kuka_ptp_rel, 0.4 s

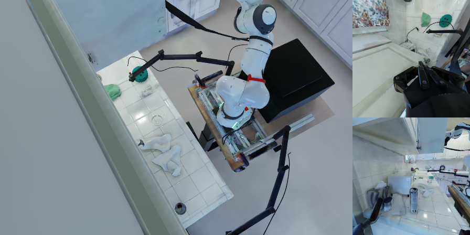R joints 41 -64 -59 -82 -18 76 -129, 250 -420 587, 58 40 -71, -75 -10 -66, 1. Camera 523 327 1351, -17 -33 -93, -89 46 0

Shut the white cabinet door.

PTP_REL {A1 -8.70, A2 -2.26, A3 5.57, A4 -13.16, A5 2.39, A6 5.60, A7 4.63}
GRIP(0.2)
